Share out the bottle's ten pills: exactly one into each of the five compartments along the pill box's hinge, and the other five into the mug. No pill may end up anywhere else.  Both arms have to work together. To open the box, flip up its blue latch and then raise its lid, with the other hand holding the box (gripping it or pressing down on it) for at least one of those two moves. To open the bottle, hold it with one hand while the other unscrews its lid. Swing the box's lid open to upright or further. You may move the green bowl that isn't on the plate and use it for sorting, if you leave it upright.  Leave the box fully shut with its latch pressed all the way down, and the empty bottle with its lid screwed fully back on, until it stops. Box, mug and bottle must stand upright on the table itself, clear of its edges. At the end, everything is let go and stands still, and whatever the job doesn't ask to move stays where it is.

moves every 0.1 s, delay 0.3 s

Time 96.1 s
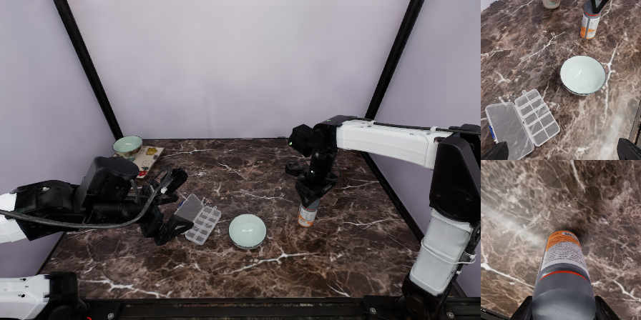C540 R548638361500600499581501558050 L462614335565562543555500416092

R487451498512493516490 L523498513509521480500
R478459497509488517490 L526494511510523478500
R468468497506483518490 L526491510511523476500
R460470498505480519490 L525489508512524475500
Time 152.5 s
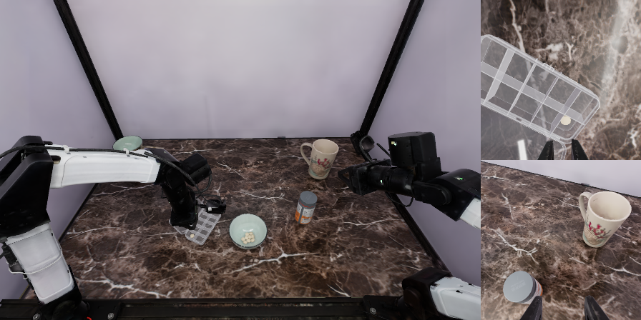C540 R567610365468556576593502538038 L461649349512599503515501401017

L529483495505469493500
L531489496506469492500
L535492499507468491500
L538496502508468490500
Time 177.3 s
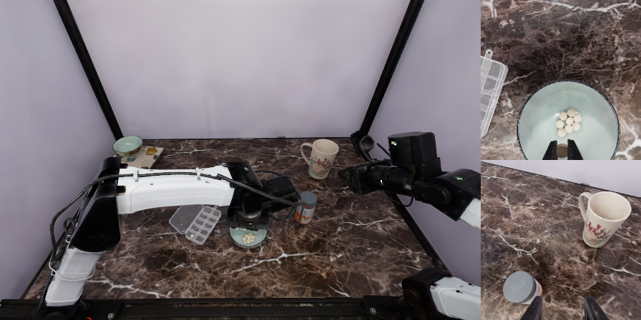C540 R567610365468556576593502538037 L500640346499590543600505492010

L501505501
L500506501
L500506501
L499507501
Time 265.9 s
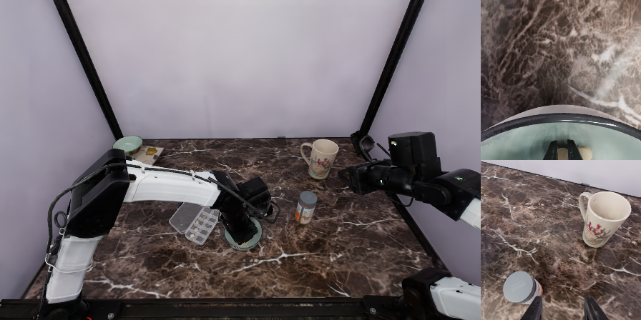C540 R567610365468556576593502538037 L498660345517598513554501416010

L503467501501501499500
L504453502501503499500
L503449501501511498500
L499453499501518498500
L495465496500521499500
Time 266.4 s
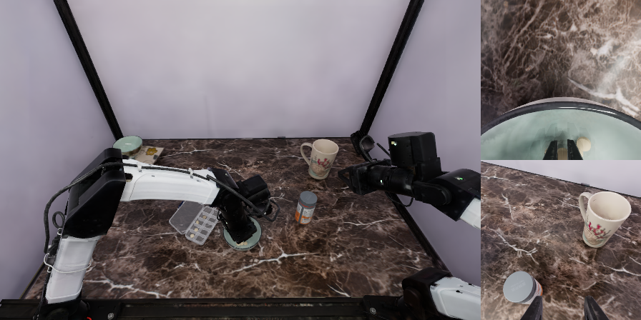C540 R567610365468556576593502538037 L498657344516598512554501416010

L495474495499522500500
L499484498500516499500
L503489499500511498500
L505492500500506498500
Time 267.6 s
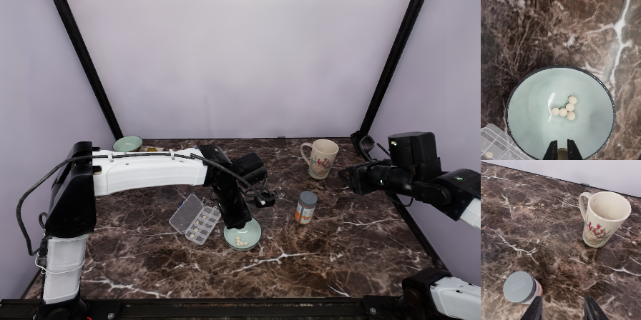C540 R567610365468556576593502538037 L496641343520598508532501405010

L500503500
L500503500
L500503500
L500503500
L500503500
L500503500
L500503500
L500503500
L500503500
L500503500
L500503500
L499503500
L499503500
L499503500
L491494507501506500500
L484485514502512500500
L474486523501519502500
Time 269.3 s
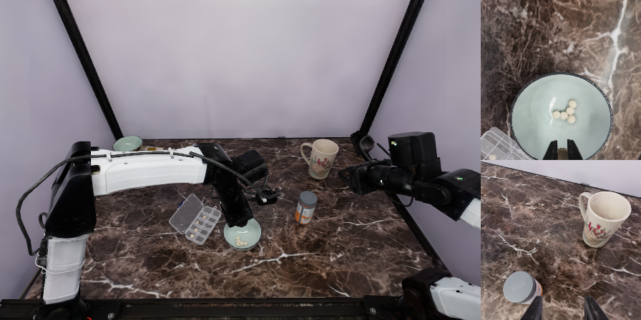C540 R567610365468556576593502538037 L497639344521597508531501405010

L467488526500524504500
L465492525499529505500
L467497523499532506500
L468502520499533506500
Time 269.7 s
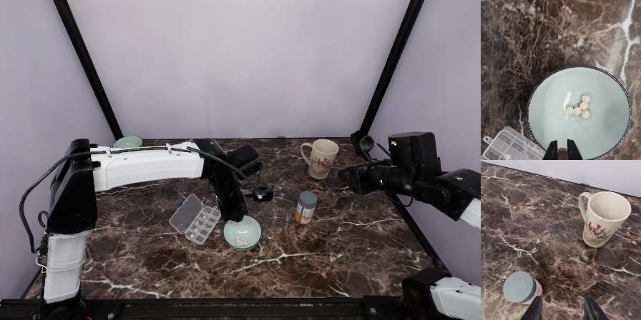C540 R567610365468556576593502538037 L493640349520598507524502403010

L468507519498534506500
L466512520497534507500
L466513521497534507500
L470517518497529505500
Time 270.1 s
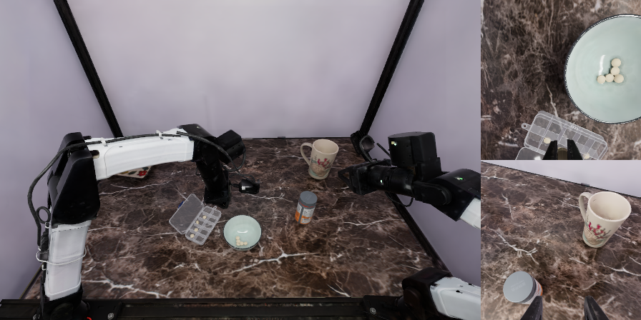C540 R567610365468556576593502538037 L483639359518598504500504400010

L476520512497524504500
L483519506497518503500
L488522500497513502500
L492524497497509502500
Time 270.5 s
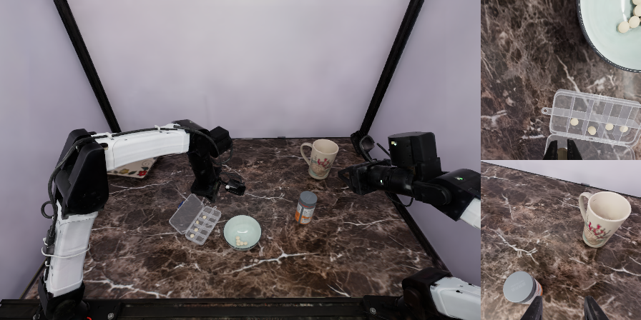C540 R567610365468556576593502538037 L473643368513599500474503403010

L494523497497505501500
L496520498497503501500
L496516499497502501500
L496515498497502501500
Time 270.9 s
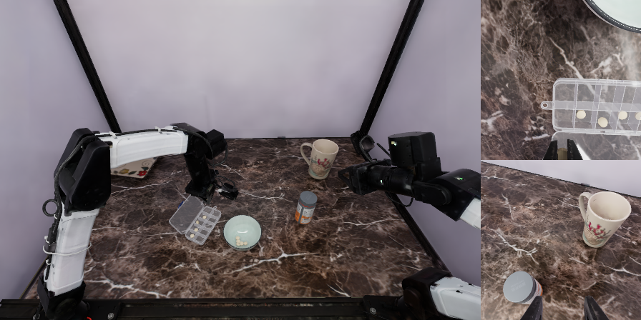C540 R567610365468556576593502538037 L470648370511599498464502407010

L496515496497502501500
L496516494497501501500
L497516494497501501500
L497513495497501501500
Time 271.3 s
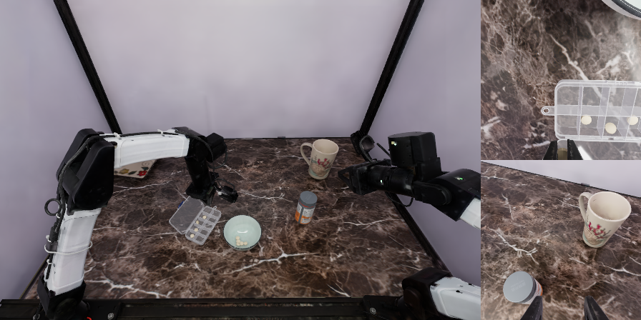C540 R567610365468556576593502538037 L470651371511599498462502407010

L498509495497501501500
L497507495497501501500
L496507494496501501500
L496507494496501501500
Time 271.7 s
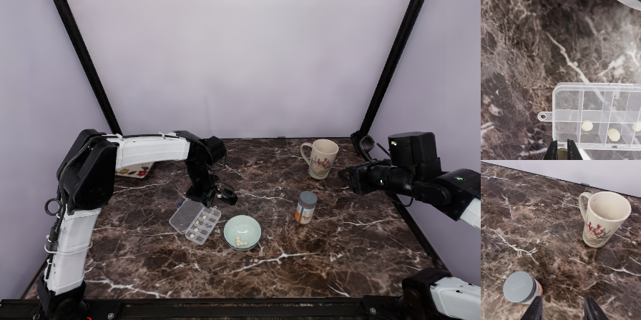C540 R567610365468556576593502538037 L469654371511599498462502407010

L496507493496501502500
L496506494496501502500
L497504494497501501500
L498502495
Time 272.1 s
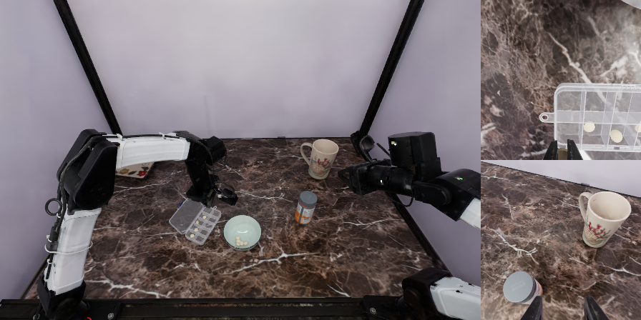C540 R567610365468556576593502538037 L469654371511599498462502408010

L499500497
L500498499
L500497500
L500497500
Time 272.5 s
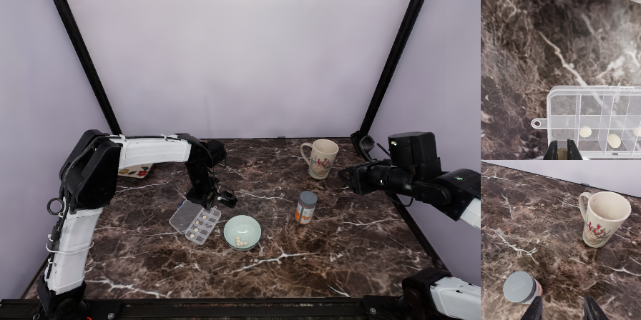C540 R567610365468556576593502538037 L469656370510599496461500408010

L500497500
L500497501
L500497501
L500497501
L501497501
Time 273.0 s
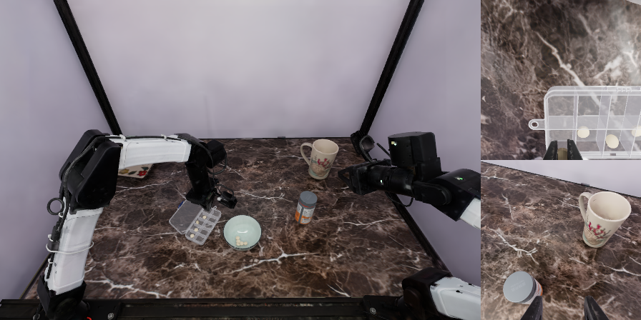C540 R567610365468556576593502538037 L469656370510599495461499408010

L501497501
L501497501
L501497502
L501498501
L501497501
L501497502
L501498501
L501498501
R485500502501495499500 L501498501501500500508
R471500504501491498500 L501498501501500500508
R458500505502487497500 L501486502502500499507
R453495507505486497500 L501474503502499498500
R453489509507487498500 L501462503503499497500
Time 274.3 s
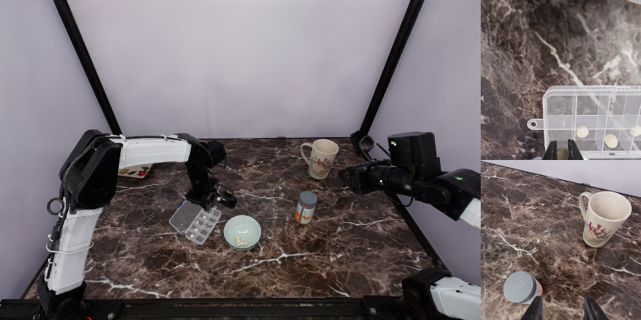C540 R566610365467557575592502539037 L469656370510599495461499408014

R465483509509490499500 L501464502503500497500
R464483508509491500500 L499465499
R462487505508491499500 L497468497500499499500
R454491501507489499500 L496469496
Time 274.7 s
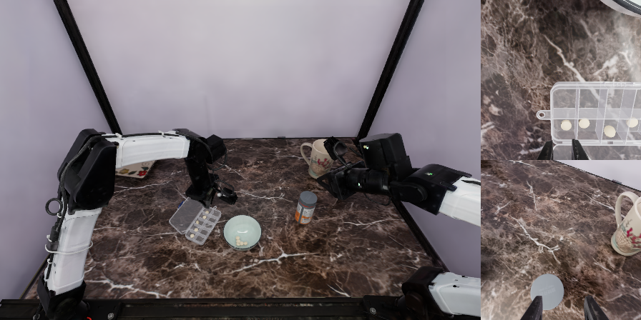C540 R551614364457560567584500554037 L470651371512599497461502408017

R463491502507491499500 L496474496
R465493499507492500500 L495471495498498495492
R464493496507493500500 L494469495497497491492
R457495492507491500500 L494464495496495487494
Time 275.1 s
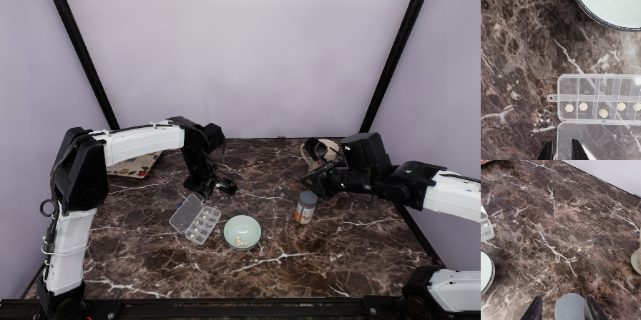C540 R539615363451559564577497563037 L470642371513599499461504408017

R464495495506493500500 L496469496497496488500
R467495493506494501500 L496476495496497487500
R467496490507495501500 L495483494495497486500
R462498483507493501500 L492486494494497485500
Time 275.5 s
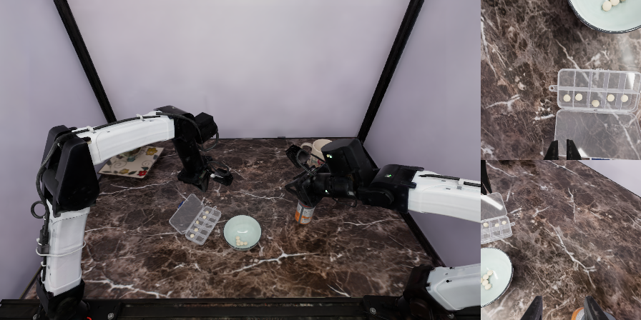C540 R528617360446559559570494571037 L468633371520598498465505406008

R469499487506495502500 L492491493495498487500
R473502486505495502500 L492494496497498486492
R474504483505495501500 L492499496497498484492
R470511475504492500500 L489501496497498483500
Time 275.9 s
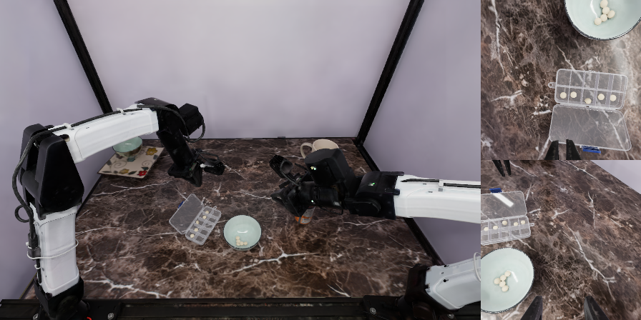C540 R518619354441559556563490577037 L464627370531595495470505405008

R477513479503494499500 L493500499498498485500
R482516478503494499500 L492500501499498484500
R484517476504493499500 L492503500499499482500
R481519468504490498500 L488506497498498481500
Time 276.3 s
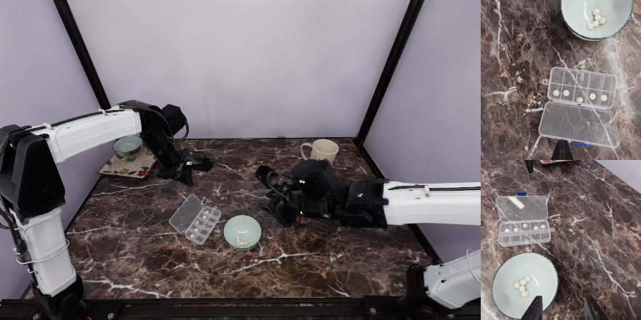C540 R509621347436557552556488582037 L458626369542591493476503403000

R485516475504492498500 L491504499499499484500
R486516475504492498500 L492503501500499483500
R486517474504491499500 L492505500500499481500
R483521467504489498500 L488509497499499480500
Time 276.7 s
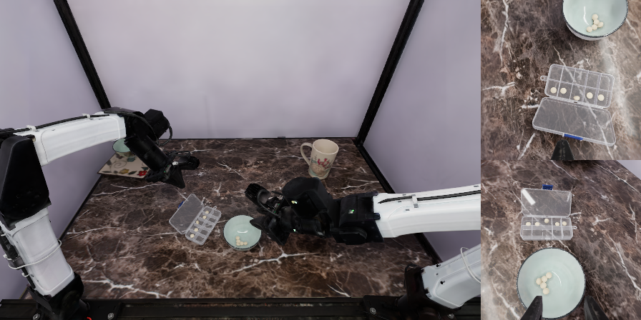C540 R503626338432557546547486587037 L452628368553584492482503402000

R488517475504492498500 L491506499499499484500
R486519487504494499500 L493513500499498481500
R484522498504496500500 L492521499497497477500
R486521502503498500500 L494522497496498480500
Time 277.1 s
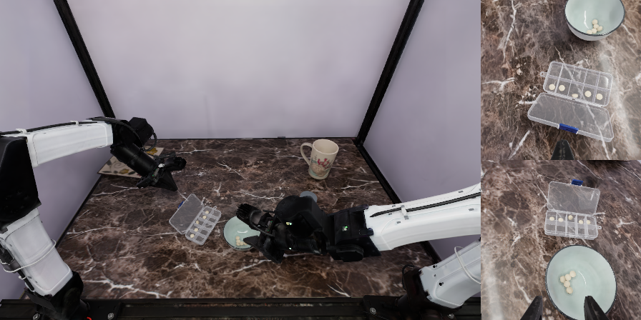C540 R499632328429558539537484591037 L446630368564576493487502401000

R488521504502498500500 L495526501497497479500
R490512505502499502500 L502529503499498478500
R490508506502499503500 L504535498497498479500
R492506503502499502500 L506534499497498482500
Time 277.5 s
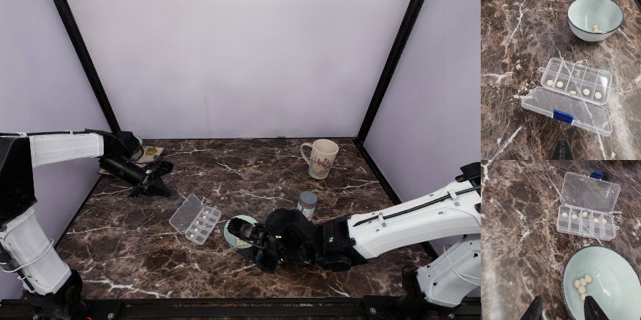C540 R495639326429559537533482592037 L441635368575566495493500400000

R495503502 L508525502500499486500
R497499502 L511520502501500488500
R498499502 L510519500499500490500
L509515498498500492500
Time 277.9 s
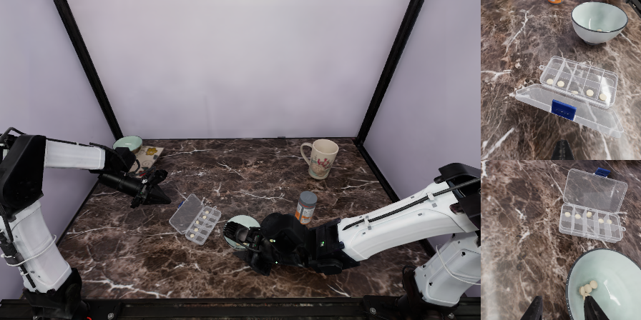C540 R492642327428559537533481593037 L440644367584555496496498400000

L509514497496500494500
L509513496496500495500
R501502501 L510515494495500495500
R501502500 L511517492494500496500
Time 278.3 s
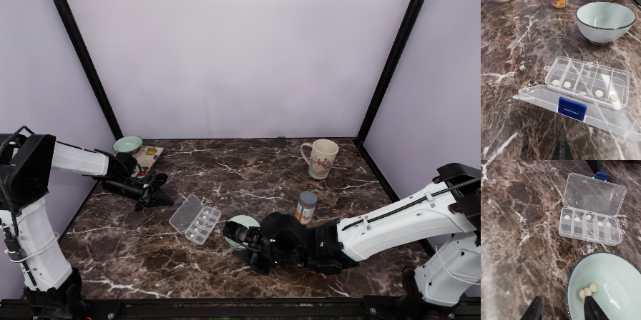C540 R492641327427557538533480593037 L441647369587550498497503400000

R502502500 L512518491494501496500
R502502500 L511515492494501496500
R502502500 L509512492495501496500
L507510492494501496500
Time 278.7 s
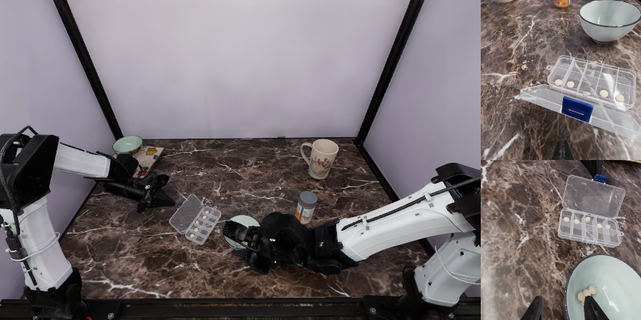C540 R491641327427557538532480592037 L442649369587549500497504400000

L506509491494501496500
L506509491494501496500
L506509491494501496500
L505508491495501497500
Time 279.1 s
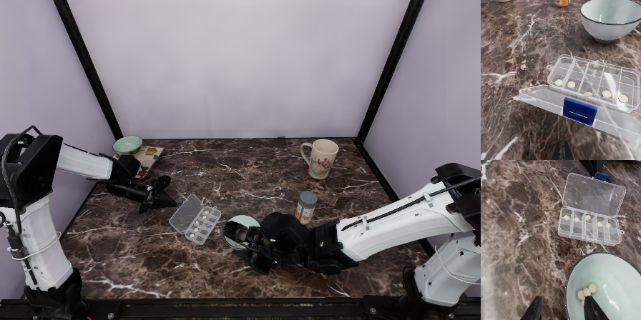C540 R492642328427557538532480592037 L443650370587549500497504400000

L504504494496500498500
L502500498
hold
hold
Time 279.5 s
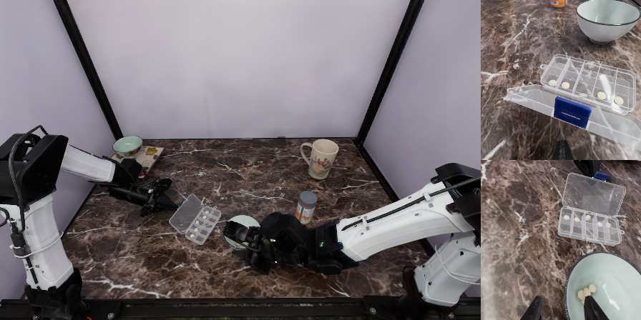C540 R492642328427557538532480592037 L444653368588547497497499400000

hold
hold
R495503505
R491507510
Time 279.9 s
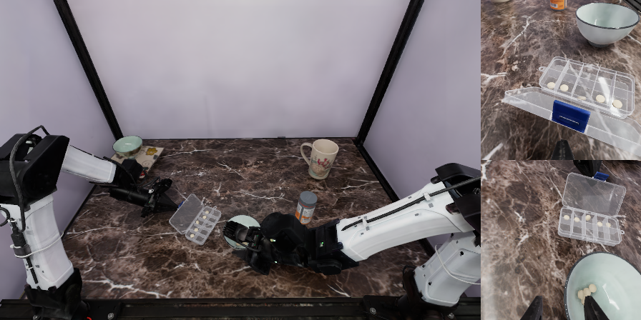C540 R492642328427557538532480593037 L445652367589546497497498400000

R487510513
R483509514
R480501511501499504500
R480497510501498506500
R483493507501499506500
R484493506501499506500
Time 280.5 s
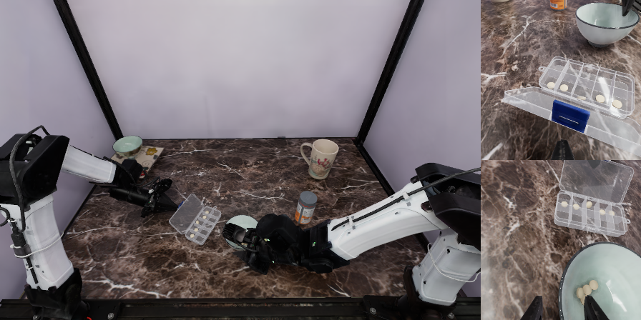C540 R492649331431561538532480592037 L445653367589546497497498400000

R484493505502499505500
R484495506502499505500
R486495506501500504500
R488497505501500504500
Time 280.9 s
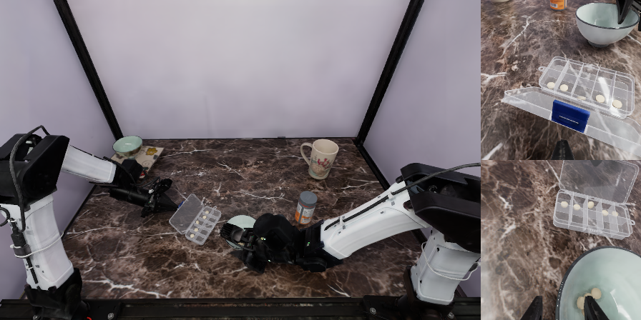C540 R490651332430560537532480593037 L445653367589546497497498400000

R489499505
R489501505
R491500504
R492499503
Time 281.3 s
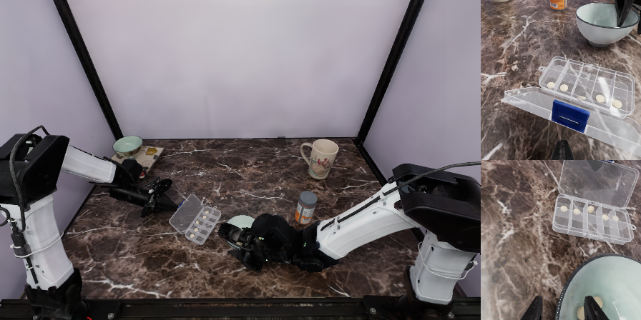C540 R488652333428559538532480593037 L445653367589546497497498400000

R493497502
R493496502
R493497502
R493497502
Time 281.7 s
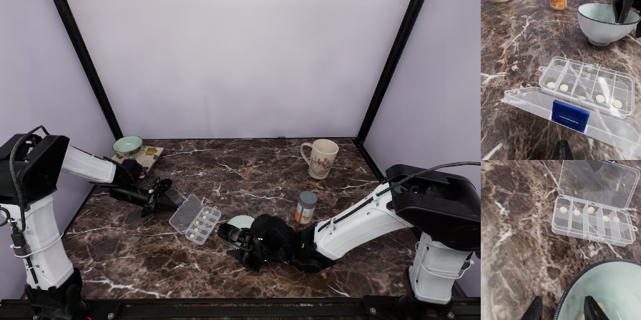C540 R487653334428558538532480592037 L445653367589546497497498400000

R494497501
R496498500
R498499500
hold
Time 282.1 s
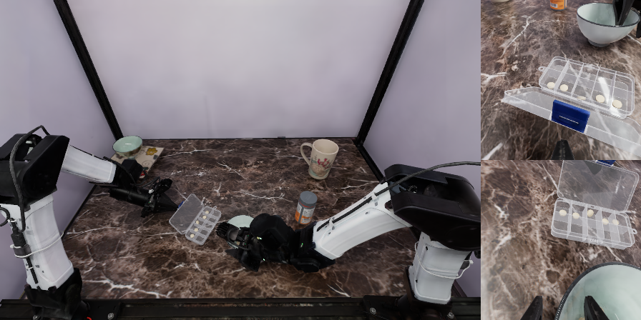C540 R486652334427557538533480592037 L445653367589546497497498400000

R499500499500500500464
R500500500500500500464
R500500500500500499480
R503504498499500498487
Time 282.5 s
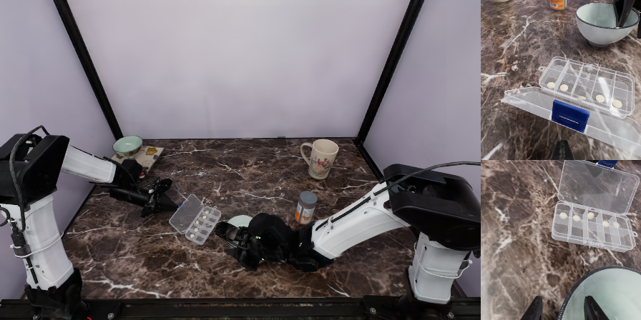C540 R486652334427557538532480593029 L445653367589546497497498400000

R502503498499500498487
R502504498499500498487
R503504499
R502503499
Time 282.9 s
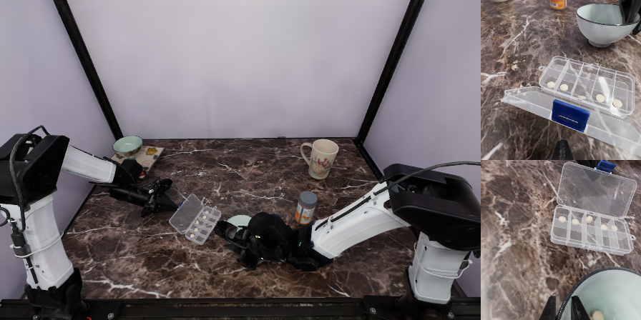C540 R485651335426556538533480592015 L445653367589546497497498400000

R502503499
R502503499
R503503498
R503503499
R503503499
R503503499
R502503499
